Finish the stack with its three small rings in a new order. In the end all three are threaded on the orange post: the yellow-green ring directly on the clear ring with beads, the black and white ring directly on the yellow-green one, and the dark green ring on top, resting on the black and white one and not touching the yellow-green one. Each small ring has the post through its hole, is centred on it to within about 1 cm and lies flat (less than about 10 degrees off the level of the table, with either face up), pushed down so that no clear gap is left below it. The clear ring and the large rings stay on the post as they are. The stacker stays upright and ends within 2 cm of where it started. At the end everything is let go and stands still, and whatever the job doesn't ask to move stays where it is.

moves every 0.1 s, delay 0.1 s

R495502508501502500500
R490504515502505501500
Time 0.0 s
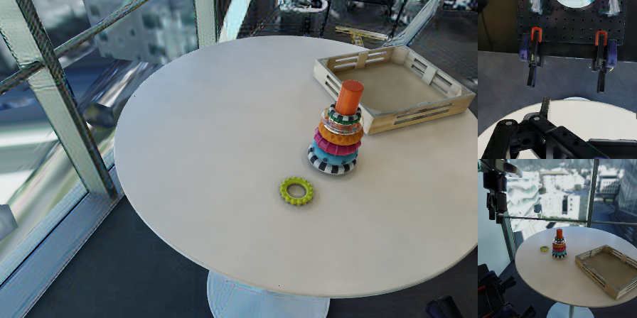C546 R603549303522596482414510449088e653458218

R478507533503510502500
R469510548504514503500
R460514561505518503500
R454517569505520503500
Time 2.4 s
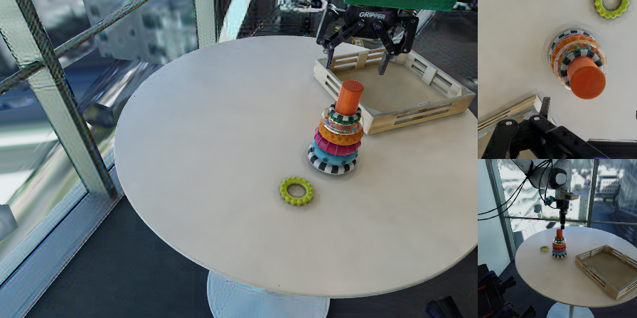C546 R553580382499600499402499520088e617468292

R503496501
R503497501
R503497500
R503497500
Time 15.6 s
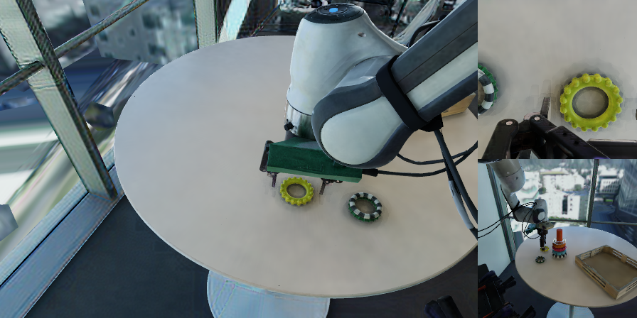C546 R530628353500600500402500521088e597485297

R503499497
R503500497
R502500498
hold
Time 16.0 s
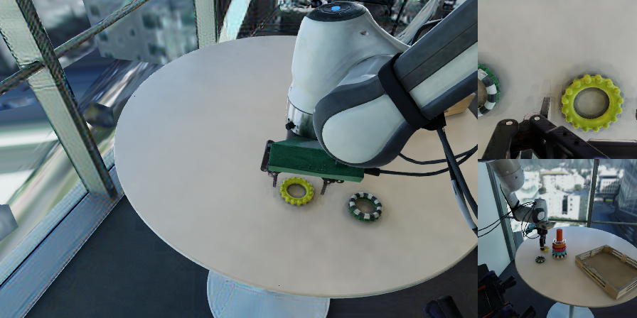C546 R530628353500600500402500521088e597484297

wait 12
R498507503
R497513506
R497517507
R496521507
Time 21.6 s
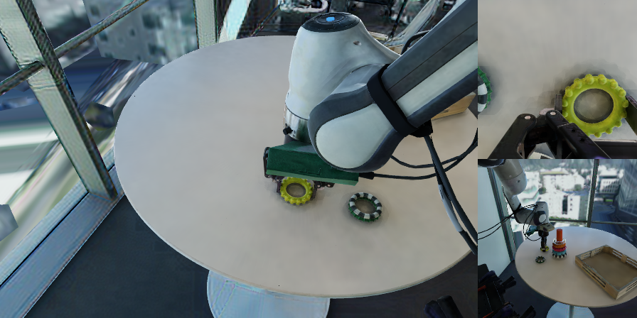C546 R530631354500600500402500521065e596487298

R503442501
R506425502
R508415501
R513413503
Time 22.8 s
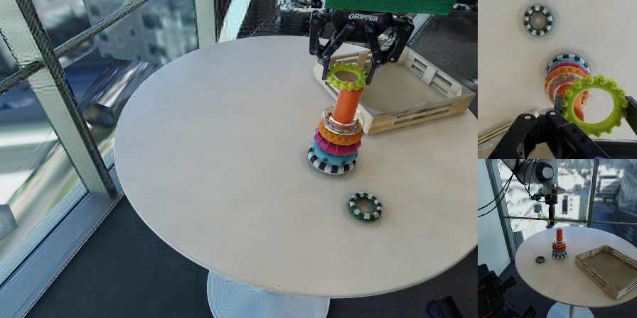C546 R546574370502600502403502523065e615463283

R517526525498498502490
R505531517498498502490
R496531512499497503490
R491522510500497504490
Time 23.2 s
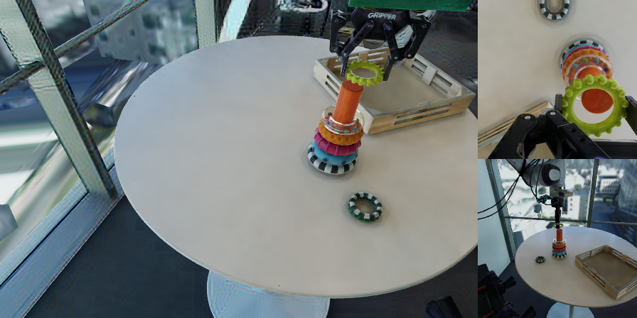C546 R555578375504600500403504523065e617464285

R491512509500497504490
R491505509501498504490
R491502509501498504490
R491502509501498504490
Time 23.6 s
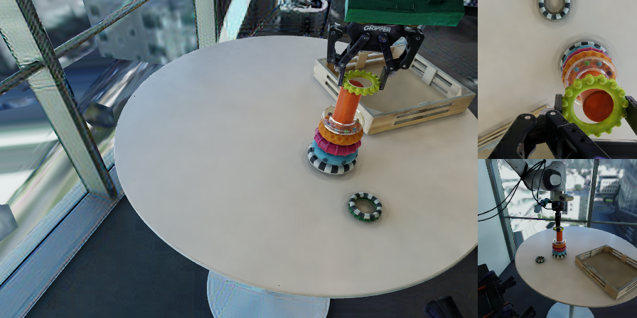C546 R555582375504600499403504523065e616466287

R492502508501498504490
R493502507500498503490
R495503505
R496503504
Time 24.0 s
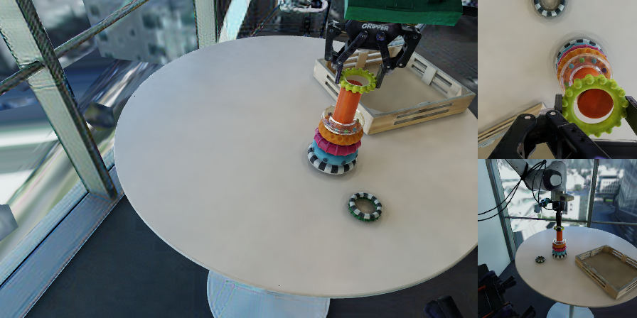C546 R554582377501600500402501521065e616466288

R497502502
R498501500
R499499498
R499499498
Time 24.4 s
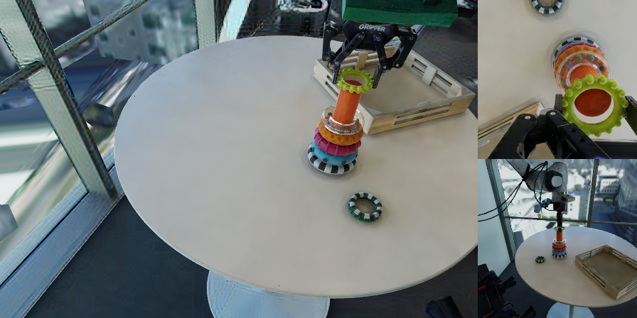C546 R553583378501600500402501521065e615467289

R500499498
R501499499
R502499499
R502499499
R501499499
R501499498
R501499498
R501499498
R501499498
R501499499
R501499499
R501499499
R501502499
R500505499
R500506499
R500509499
R500512500
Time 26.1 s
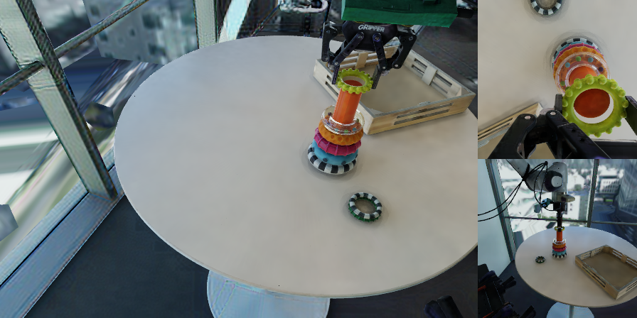C546 R553583378500600499402501521065e615467289

R499512500
R499514502
R498515502
R498514503
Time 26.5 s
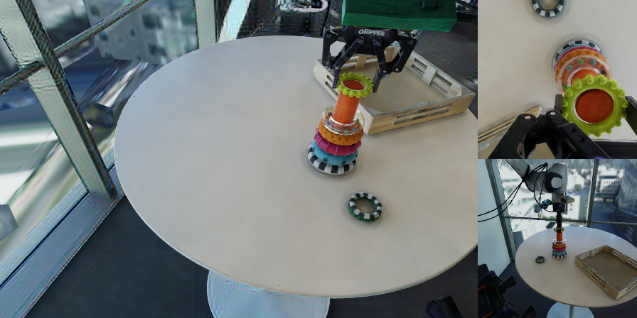C546 R553585377501600499402501521065e615467289

R498515503
R498516503
R499515503
R499515503
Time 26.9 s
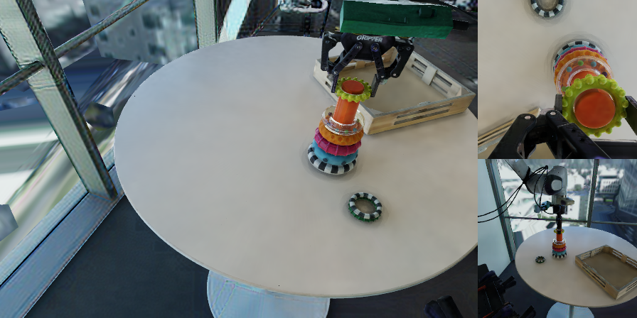C546 R553587377501600498402501521065e615468290

R499515503
R499514503
R499515503
R499516503
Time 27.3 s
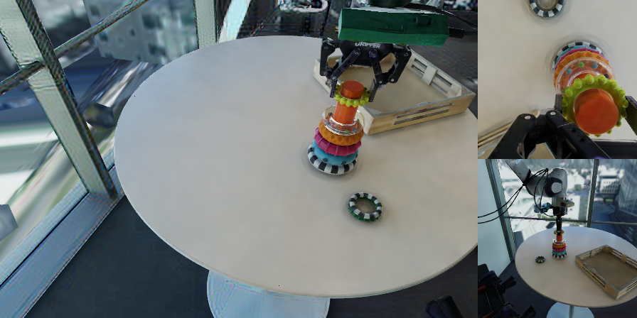C546 R553590377501600498402501521065e614469291

R499515503
R499515503
R499515503
R500514503
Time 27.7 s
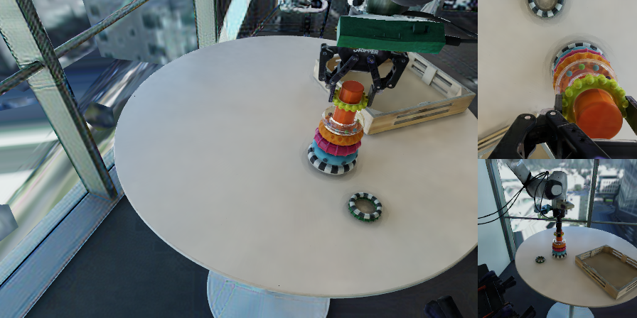C546 R553592377500600498402501521065e614470292

R500515503
R500516503
R500515503
R500515503
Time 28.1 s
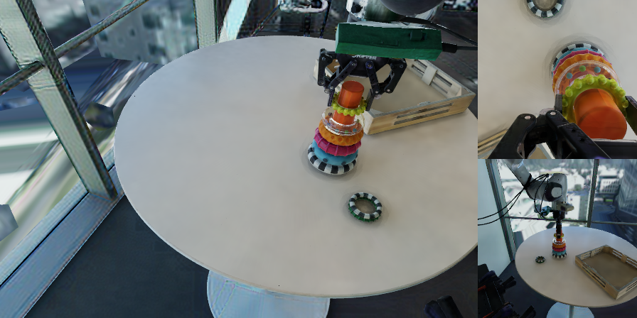C546 R553595377500600498402501521065e613471293

R500515504
R500514504
R500515504
R500516504
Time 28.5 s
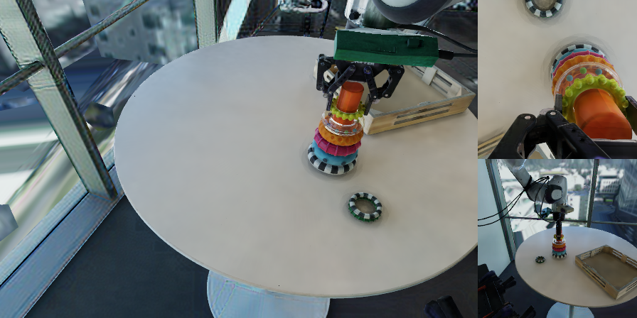C546 R553597377500600498402500521065e613471294

R500515504
R501515503
R501515503
R501515503
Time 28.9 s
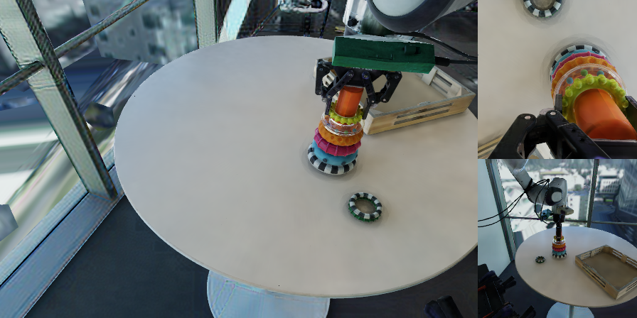C546 R552600377500600498402500521065e612472295

R501516503
R502518502
R503520502
R503523501
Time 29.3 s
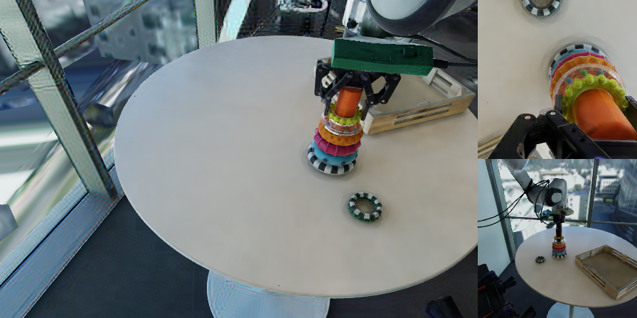C546 R552600377499600498402500521065e612473295

R503525500
R503528499
R503530498
R503530498
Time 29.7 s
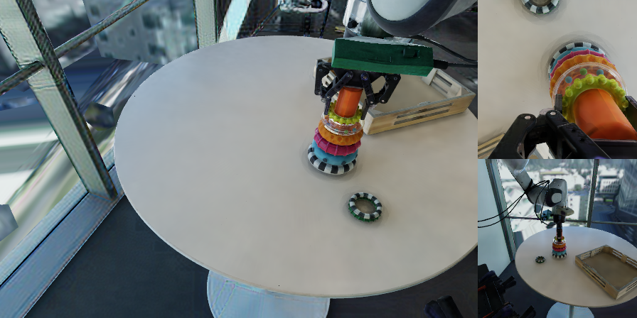C546 R552600378499600499402499521065e612473295

R500500500500500500490
hold
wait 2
R500500500500500500523
R500500500500500500523
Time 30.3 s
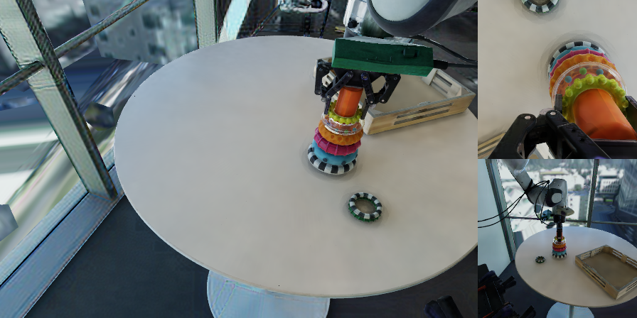C546 R552600378499600500402499521065e612473295

R500500500500500500523
R500500500500500500516
R500490500500500500508
R500480500
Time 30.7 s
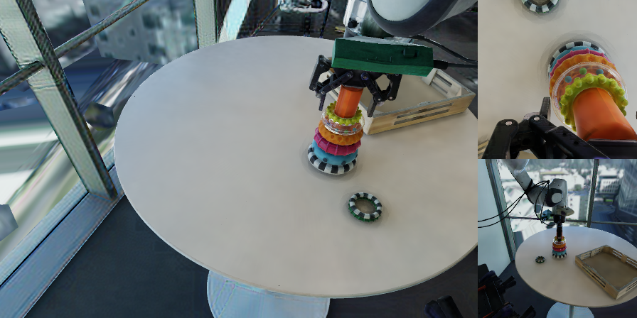C546 R552600378499600500402499521088e612472295

R500460500
R501443499
R502436493
R504437487
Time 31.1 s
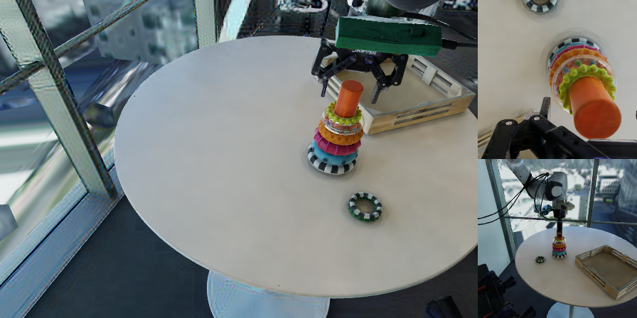C546 R552590378499600500402499522088e614469291

R509455470
R514473455
R520505440
R524528430499500498500
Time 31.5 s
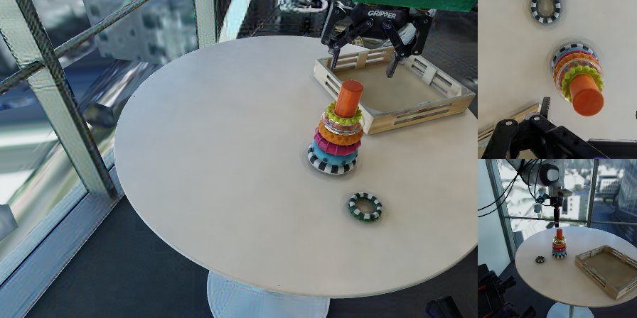C546 R553576372498600500402498521088e618462283

R523551435
R520565442
R516575455
R513579465
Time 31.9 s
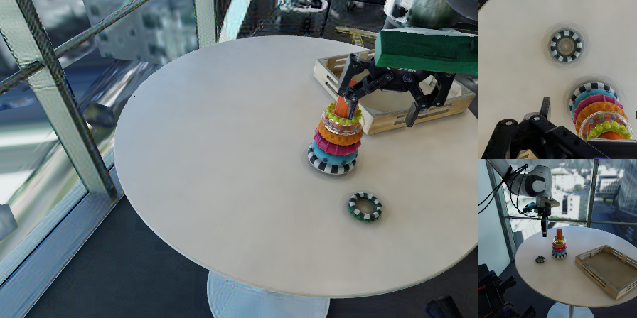C546 R558590353500600498402500520088e620459277

R508582477
R504584486
R501577495
R499569500
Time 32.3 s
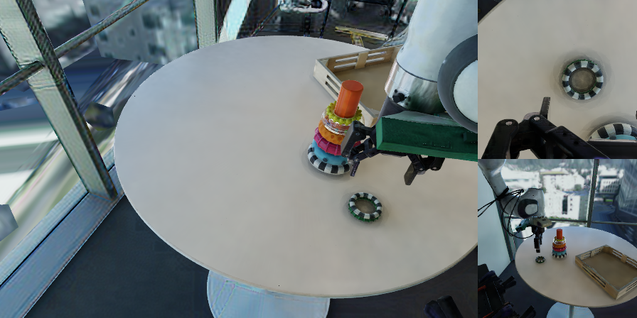C546 R562613343499600498402500521088e615464283

R498553505
R496540508503499499500
R495524510503499499500
R494513510503499499500
